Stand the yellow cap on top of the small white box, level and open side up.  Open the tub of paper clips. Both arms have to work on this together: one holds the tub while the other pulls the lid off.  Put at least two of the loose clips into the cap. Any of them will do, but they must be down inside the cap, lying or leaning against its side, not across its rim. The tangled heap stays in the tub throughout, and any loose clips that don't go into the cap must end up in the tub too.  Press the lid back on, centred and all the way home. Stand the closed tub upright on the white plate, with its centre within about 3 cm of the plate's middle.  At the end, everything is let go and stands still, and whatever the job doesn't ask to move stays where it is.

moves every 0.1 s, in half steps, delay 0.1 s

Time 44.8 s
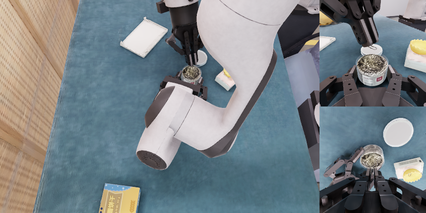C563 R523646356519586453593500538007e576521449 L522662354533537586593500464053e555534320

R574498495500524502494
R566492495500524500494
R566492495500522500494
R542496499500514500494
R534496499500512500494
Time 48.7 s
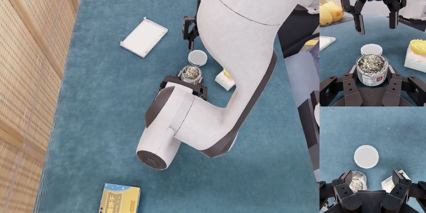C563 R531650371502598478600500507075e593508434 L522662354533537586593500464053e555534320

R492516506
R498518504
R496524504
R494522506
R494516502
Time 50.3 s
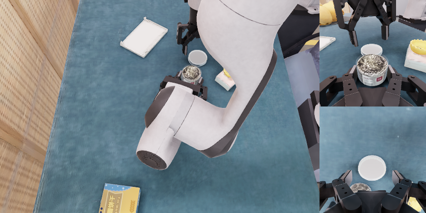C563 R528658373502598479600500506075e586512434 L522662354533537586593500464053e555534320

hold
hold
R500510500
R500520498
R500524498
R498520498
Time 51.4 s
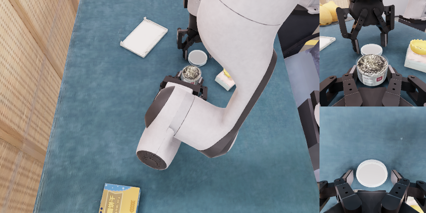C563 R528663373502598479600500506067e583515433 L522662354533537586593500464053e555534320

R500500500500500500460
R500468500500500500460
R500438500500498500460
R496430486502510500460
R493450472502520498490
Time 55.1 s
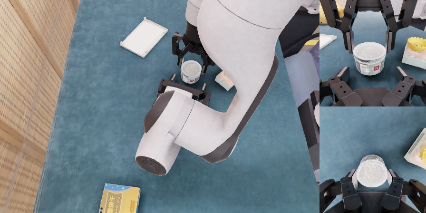C563 R521651355492598481593500464057e588514422 L520661349533538586594500465085e556534318

R463490547 L483456462
R459498547 L487448470
R457498543 L487440472
R457498543 L489440470
R457498545 L494462482
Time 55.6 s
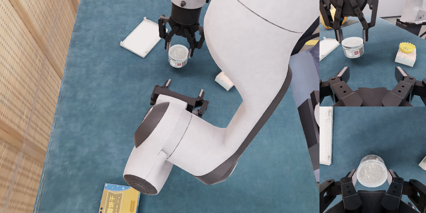C563 R511648368492598481593501464057e587513428 L516651339533538587594500465085e558531314

R457498545 L498482496
R457498543 L502496506
R457498543 L500496504
R457500543 L498492500
R455498545 L498494500
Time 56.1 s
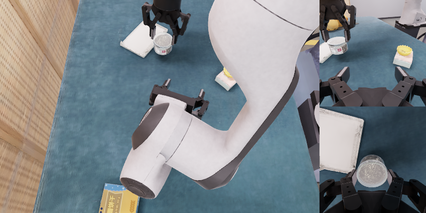C563 R499649380492598481593500464057e583514432 L516648337533538586593500464085e559529313

R472498525 L500496502
R478498520
R480498518
R473498529
R480500520
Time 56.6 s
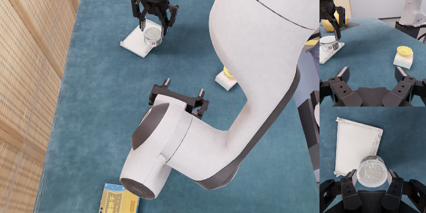C563 R492649388492598481593500464057e581516435 L516648337533537587593500464085e559529313

R488502508
R490500506
R486500512
R488500514
R490500508
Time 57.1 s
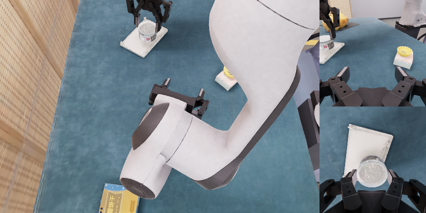C563 R488649392492598481593500464057e579518437 L516648338533537587593500464085e559529313

R490500506
R488500508
R490500508
R496498504
hold
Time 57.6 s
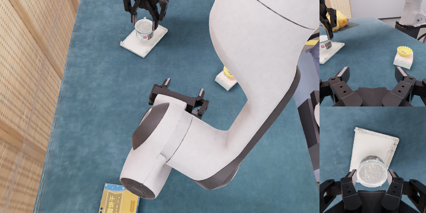C563 R486650394493598481593500464057e577519438 L516648338533537587593500464085e559529313

hold
hold
hold
hold
hold
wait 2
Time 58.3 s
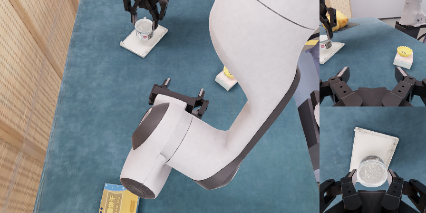C563 R486650394493598481593500464057e577519438 L516648338533537587593500464085e559529313

hold
R498506502
R496512506
R494516506
R492514504
R494512500
R496514500
R498514500
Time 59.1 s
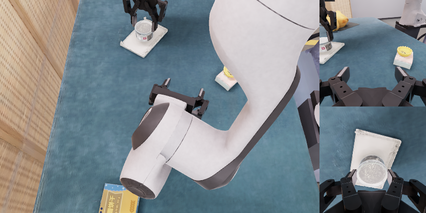C563 R485652395493598480593499464057e576520438 L516648338533537587593500464085e559529313

R496508500
R496502500
R498504502
R498504502
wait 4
R498502500500500500523
R500502500500500500523
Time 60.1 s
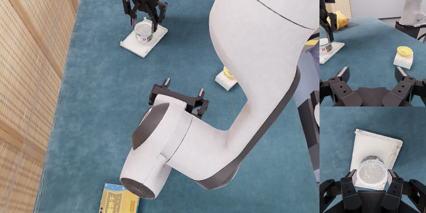C563 R485654395493598481593500465057e575521438 L516648338533537587593500464085e559529313

R500502500500500500523
R500498500500500500516
R500468500500500500507
R502442500
R504408500
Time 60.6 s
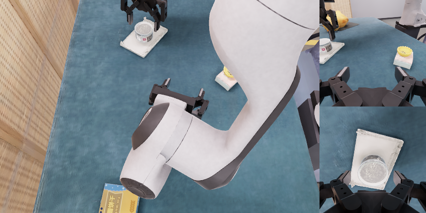C563 R484651395492598481594500465080e576520438 L516648338533537587593500464085e559529313

R506398498
R506440500
R504484500
R502516500
R500508500
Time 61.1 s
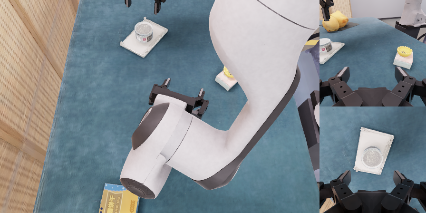C563 R485636395493598481593500464080e585513438 L516648338533537587593500464085e559529313

R500494500
R502494500
hold
hold
hold
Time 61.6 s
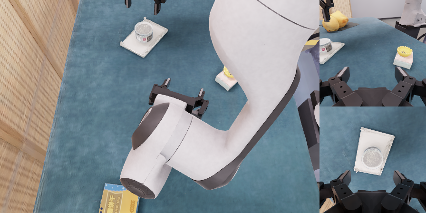C563 R485636395493598481593500464080e584513439 L516648338533537587593500464085e559529313

hold
hold
hold
hold
hold
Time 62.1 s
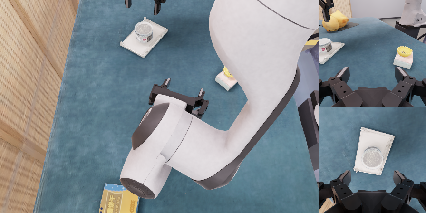C563 R485636395493598481593500464080e584513439 L516648338533537587593500464085e559529313

hold
hold
hold
hold
hold
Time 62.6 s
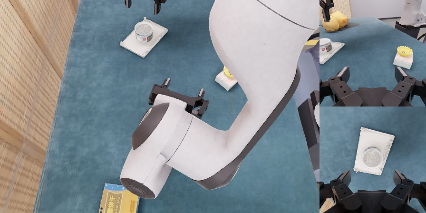C563 R485636395493598481593500464080e584513439 L516648338533537587593500464085e559529313

hold
hold
hold
hold
hold
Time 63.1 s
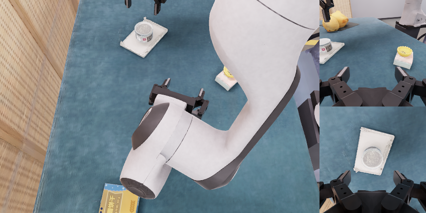C563 R485636395493598481593500464080e584513439 L516648338533537587593500464085e559529313

done
